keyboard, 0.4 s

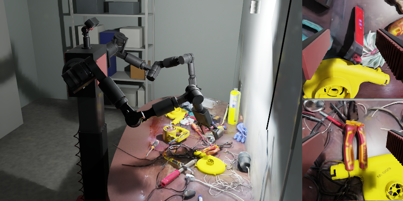R 341 775 1537, 39 87 31, 62 1 -79, 80. L 319 781 2023, 14 99 -4, -26 0 -96, 61. Camera 904, 0 34 94, 100 0 0

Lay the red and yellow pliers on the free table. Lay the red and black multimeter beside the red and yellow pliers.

R> d15 f61 w9 i1 q1 j1 x8 L> d9 f67 s13 e1 x12
